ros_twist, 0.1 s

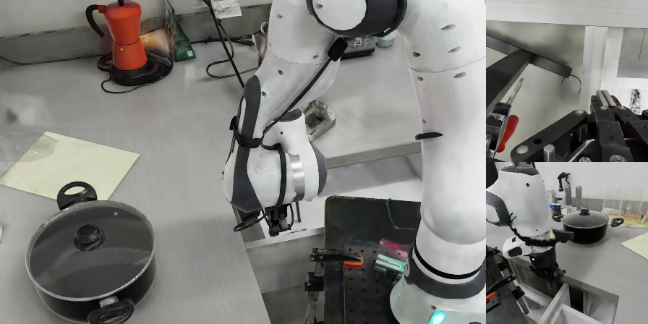R 293 -200 13, 2 -3 -100, 40 -92 4, 0. Camera 270 659 991, 8 -74 -67, -99 -11 0

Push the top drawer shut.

twist: {linear: {x: 0.000, y: 0.006, z: -0.156}, angular: {x: -0.04, y: 0.02, z: -0.01}}
gripper: {position: 0.000}
